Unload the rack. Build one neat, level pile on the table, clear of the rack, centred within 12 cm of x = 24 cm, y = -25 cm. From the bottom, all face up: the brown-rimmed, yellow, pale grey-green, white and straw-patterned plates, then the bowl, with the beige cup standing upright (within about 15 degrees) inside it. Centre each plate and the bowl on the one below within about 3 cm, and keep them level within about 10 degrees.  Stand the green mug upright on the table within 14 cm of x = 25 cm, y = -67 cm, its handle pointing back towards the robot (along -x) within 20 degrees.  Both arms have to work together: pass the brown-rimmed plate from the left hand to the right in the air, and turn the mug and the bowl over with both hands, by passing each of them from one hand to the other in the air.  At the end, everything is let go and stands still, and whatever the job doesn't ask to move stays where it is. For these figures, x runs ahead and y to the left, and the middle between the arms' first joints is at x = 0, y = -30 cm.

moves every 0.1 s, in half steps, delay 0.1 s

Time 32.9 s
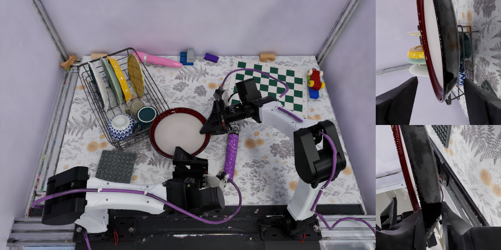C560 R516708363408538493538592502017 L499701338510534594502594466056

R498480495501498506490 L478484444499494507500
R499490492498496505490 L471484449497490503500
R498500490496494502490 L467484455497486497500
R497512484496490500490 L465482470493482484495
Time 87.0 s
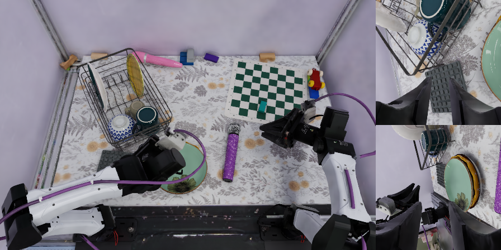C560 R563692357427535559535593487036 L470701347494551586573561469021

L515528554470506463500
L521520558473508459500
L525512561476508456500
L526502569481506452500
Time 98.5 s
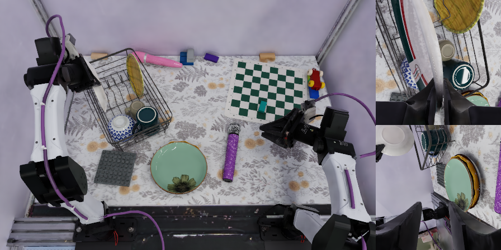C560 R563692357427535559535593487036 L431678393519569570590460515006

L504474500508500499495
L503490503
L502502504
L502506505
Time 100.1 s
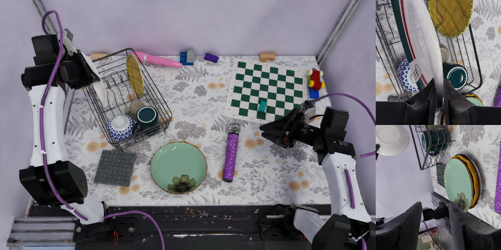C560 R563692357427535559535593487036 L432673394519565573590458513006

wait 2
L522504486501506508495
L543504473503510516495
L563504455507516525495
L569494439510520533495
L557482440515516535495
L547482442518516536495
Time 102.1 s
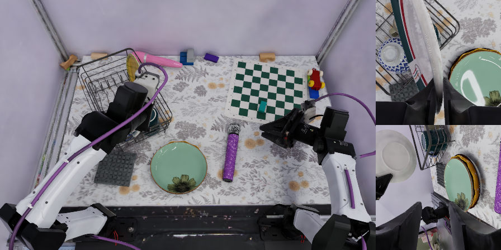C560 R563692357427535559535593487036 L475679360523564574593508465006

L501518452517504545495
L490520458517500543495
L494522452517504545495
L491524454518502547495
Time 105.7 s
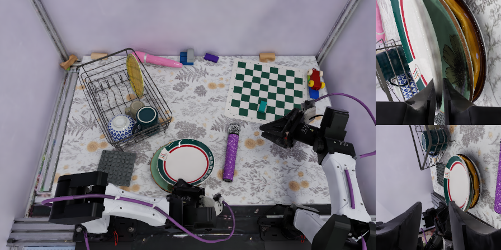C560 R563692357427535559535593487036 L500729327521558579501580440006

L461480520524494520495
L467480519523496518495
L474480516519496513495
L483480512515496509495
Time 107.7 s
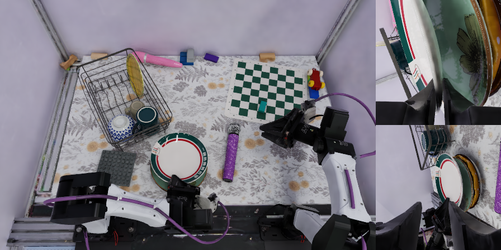C560 R563692357427535559535593487036 L495727329514550585493587450006

L497544499
L495536498
L497530497
L496518500497502499514
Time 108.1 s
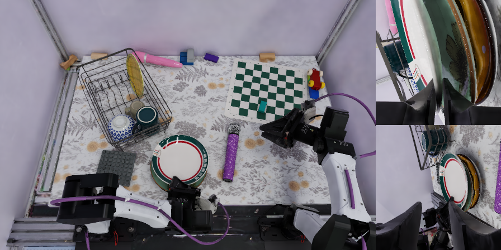C560 R563692357427535559535593487036 L495731330514550585494587450006

L494512501498502501511
L490506491496502502509
L488500483
L484492470
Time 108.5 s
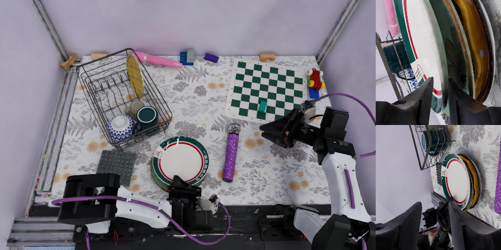C560 R563692357427535559535593487036 L496732329515550586496587451016

L481484458
L484474453
L482468453
L478468455
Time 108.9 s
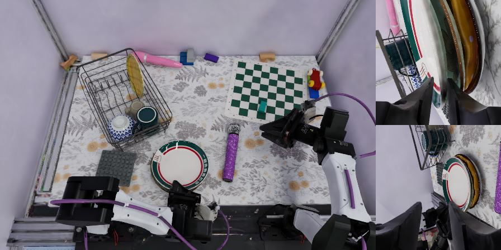C560 R563692357427535559535593487036 L496730324517550585493587451016

L472470456
L468472453496492500500
L466472454495488498500
L462466458491480489500
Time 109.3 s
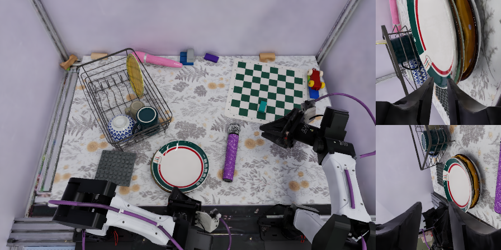C560 R563692357427535559535593487036 L496724316519549585497587450016

L455464463488470483500
L449464483486464478500
L445462500482460475500
L441464526479458472504
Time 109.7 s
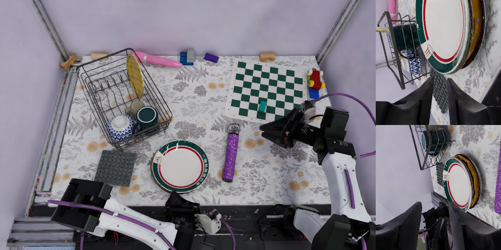C560 R563692357427535559535593487036 L495717312517548586514585449016

L442462543477456467500
L444468562475456467505
L451474567476462469500
L466490548478474479500
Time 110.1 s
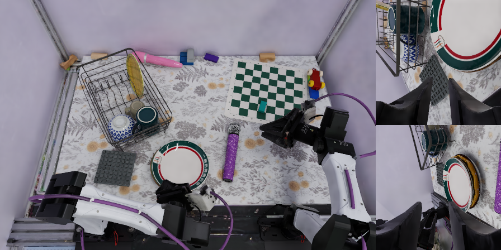C560 R563692357427535559535593487036 L489709320509550586541577451020

L477498547477480482500
L484504553477484482500
L487504556476486480500
L487500565476486476500
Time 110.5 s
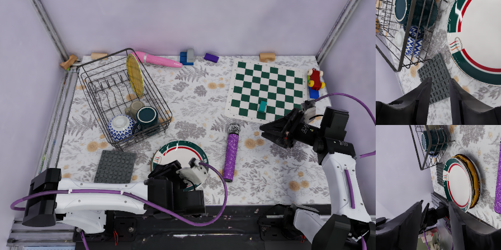C560 R563692357427535559535593487036 L483704331501552585557569456021

L495502563478490475500
L499504566477492473500
L505504570479492472500
L510498572479494468500
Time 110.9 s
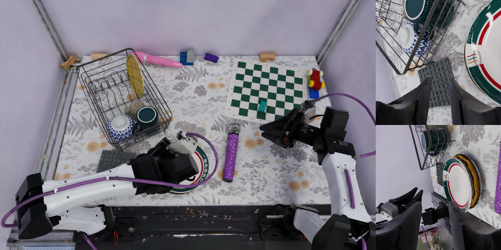C560 R563692357427535559535593487036 L477702344495556583570561463021

L517492578482494464500
L524496555484502470500
L528502558484504470505
L525504561484502470505
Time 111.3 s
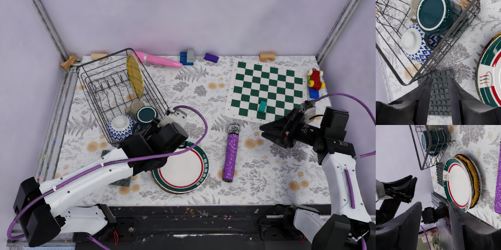C560 R563692357427535559535593487036 L474699356492560580580551470022

L521498578485498465500
L520496565488498468500
L524496564490502467500
L523496568489502465500
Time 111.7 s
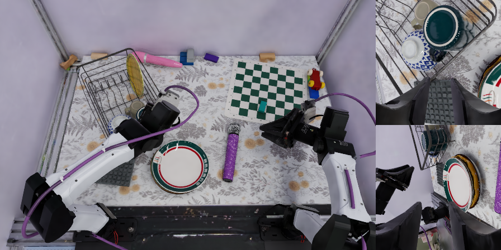C560 R563692357427535559535593487036 L471698366491564577587543475025

L519492583490496463500
L518494571492498466500
L523496566492500466500
L522496569493498464500
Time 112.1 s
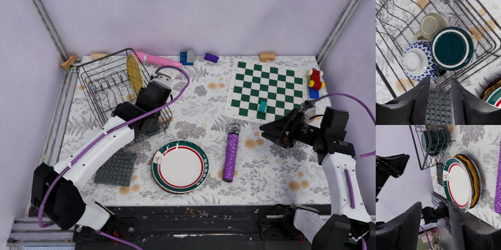C560 R563692357427535559535593487036 L469697377490567574592534482025

L516492585493492459500
L514498566493496464500
L514500562490496463500
L517500563489496461500
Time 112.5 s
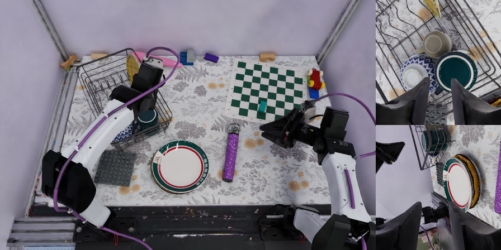C560 R563692357427535559535593487036 L466695389491568572597524490025

L510494578490490458500
L501500582488486457500
L500506574485486456500
L504508564486488458500
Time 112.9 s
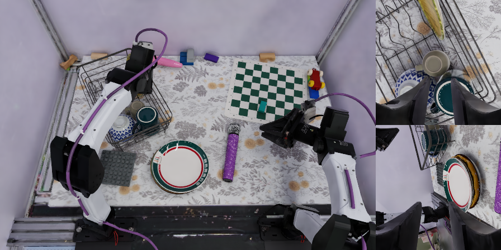C560 R563692357427535559535593487036 L463693403492570571599511500025

L505510552486490458500
L510512537487492460500
L513512529488494462500
L514512522489496465500
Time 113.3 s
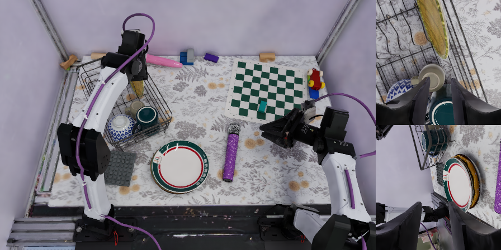C560 R563692357427535559535593487036 L459693413493573568599499511025

L516510517489498470500
L519510509491502475500
L522514506493504479500
L523518503494506481500
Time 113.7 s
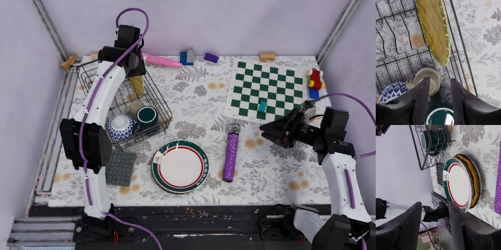C560 R563692357427535559535593487036 L458693416495575566598492517025

L523520507494506481500
L523524512494508481500
L522522515496508482500
L520514511496508482500
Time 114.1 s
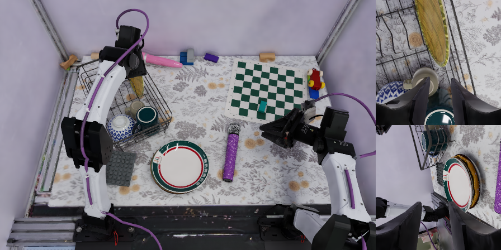C560 R563692357427535559535593487036 L458696417495576565598491518025

L521506508499508483500
L523502507499508483500
L522502506500508485500
L522502506500508485500
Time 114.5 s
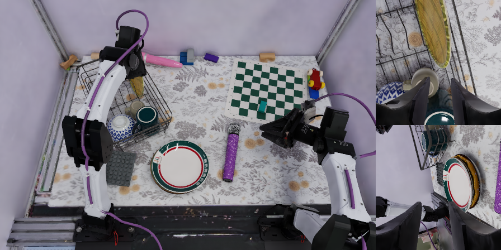C560 R563692357427535559535593487036 L458697418495577564598490519025

L521502504500508485500
L521502504500508485500
L518502505501508487500
L515502504500506491500
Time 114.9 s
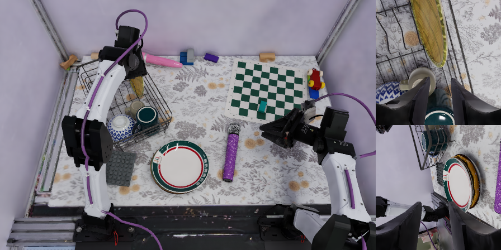C560 R563692357427535559535593487036 L459697418499577564598487518025

L512502503502504495500
L508502503
L504502500
L501504497
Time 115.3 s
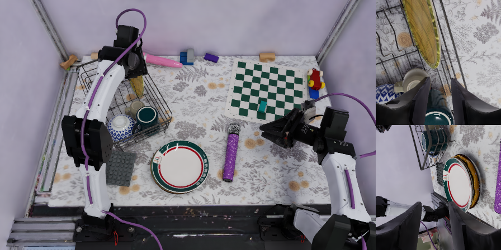C560 R563692357427535559535593487036 L461696419503576565597483515025

L500504496
L499506494
L500504496
L498502496
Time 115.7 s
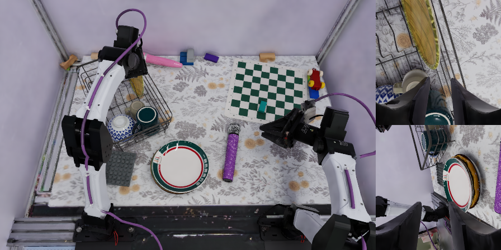C560 R563692357427535559535593487036 L461697419503576564597483515025

hold
L497496499
L499498498
L499498498
L498506510499496503500
L495516524499494503500
L496528537499494503500
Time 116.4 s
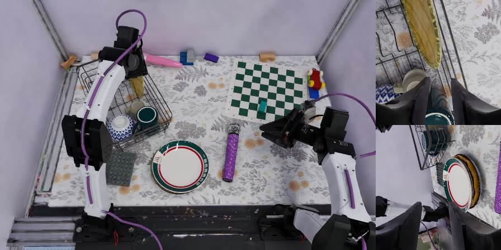C560 R563692357427535559535593487036 L461697419502577564597484516025

L500536544499494503500
L500528535
L502516534
L501504532508498499500
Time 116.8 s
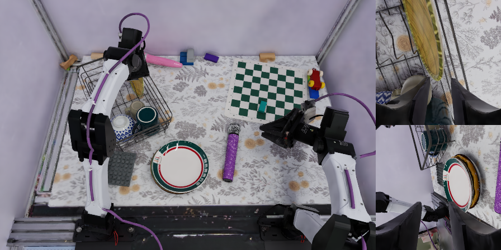C560 R563692357427535559535593487036 L461705422500579561597486518025

L503498536510498498500
L502502534508498499500
L501502528506498499500
L501504526
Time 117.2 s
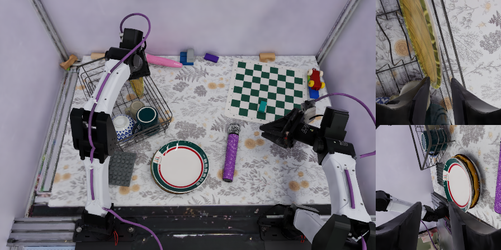C560 R563692357427535559535593487036 L461706425500578562597486518025

L498502525
L499500529505498498500
L499504529
L498502525
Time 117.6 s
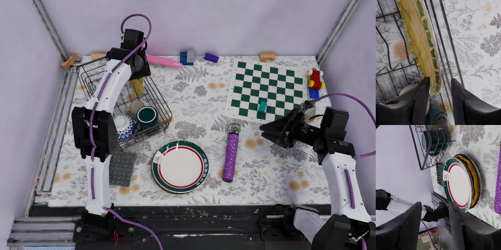C560 R563692357427535559535593487036 L461708426500578562597486518025

L497498519
L496492515
L496490515506498499500
L496490515506498499500
L496490515
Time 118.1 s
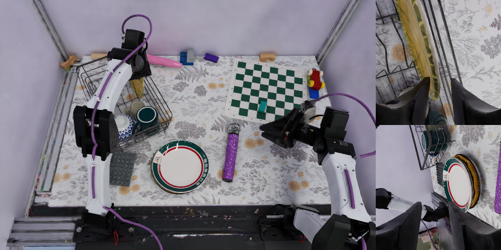C560 R563692357427535559535593487036 L462709427500578562597486519025

L497492512
L496492511
L496498506
L497500503
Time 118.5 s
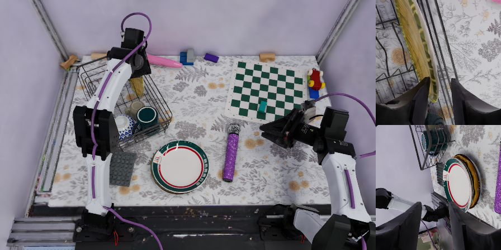C560 R563692357427535559535593487036 L461708429500577564597485519025

hold
hold
hold
hold
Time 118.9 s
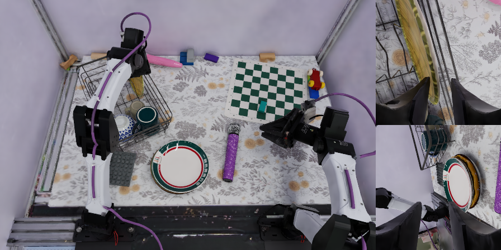C560 R563692357427535559535593487036 L461708429499577564597485519025

hold
L501500497499502498474
L499500498499502498474
L501500497499502498484
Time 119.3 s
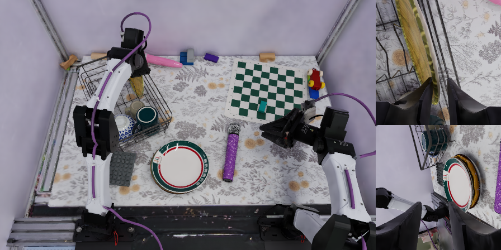C560 R563692357427535559535593487036 L461708429499577564597485519011

L506498499500502500495
L506500499500502500495
L504498500500502500495
L500496496502504495495
L495492493503504492495
L492484492506504489495
L489476490506504489495
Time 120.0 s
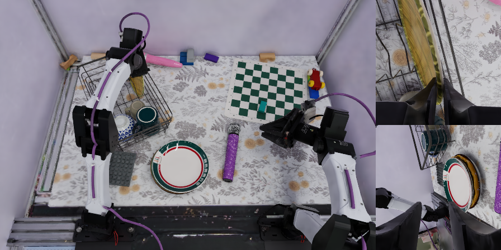C560 R563692357427535559535593487036 L460708429501577564597483519005

L490462487508504492495
L494450485507504497495
L500434480511504500495
L505418476512502503495
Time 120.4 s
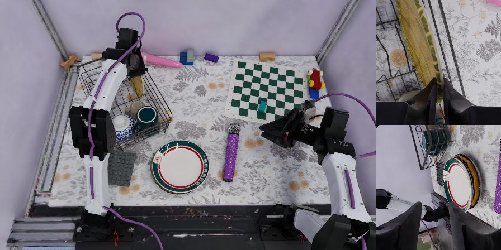C560 R563692357427535559535593487036 L460708429504576564596479518005

L510396467516504506495
L511380460518504507495
L512366453522502510495
L512358449527502512495
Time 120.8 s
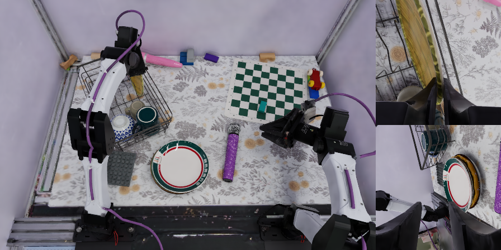C560 R563692357427535559535593487036 L461702426505575566596479517005

L514362448530502513495
L514370448530502513495
L507408457523500512495
L501446471513500510495
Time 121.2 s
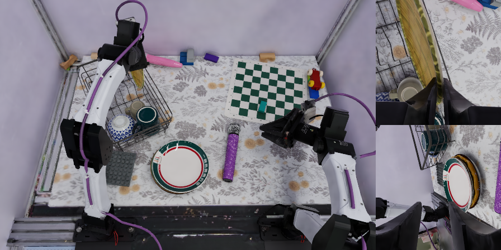C560 R563692357427535559535593487036 L464685420504567574597480512005

L495476483506498508495
L492490491503498507495
L493488490503498507495
L494488492505498507495
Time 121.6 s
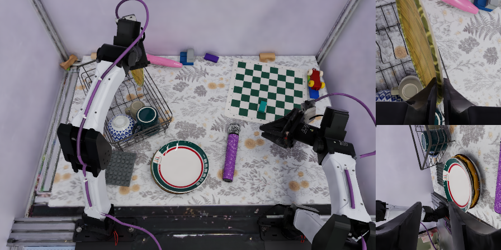C560 R563692357427535559535593487036 L465682419503566575598482512005

L497488493504500505495
L499484494
L503476497507502501495
L501476497508500499495
